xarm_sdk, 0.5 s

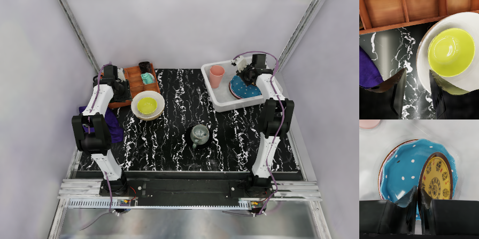R 572 -328 138, 69 16 -71, 58 -71 40, 4. L 430 308 142, 53 -10 -84, 11 -98 19, 32. Camera -186 23 975, 51 1 -86, 1 -100 -1
right.set_servo_cartesian([572.4, -328.1, 138.0, 150.6, -35.6, 57.3])
right.set_gripper_position(39)
left.set_servo_cartesian([429.7, 308.0, 141.9, 167.6, -30.5, 12.8])
left.set_gripper_position(319)

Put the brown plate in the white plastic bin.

right.set_servo_cartesian([575.8, -327.3, 112.2, 148.9, -36.6, 58.0])
right.set_gripper_position(0)
left.set_servo_cartesian([429.9, 307.8, 141.8, 167.6, -30.5, 12.8])
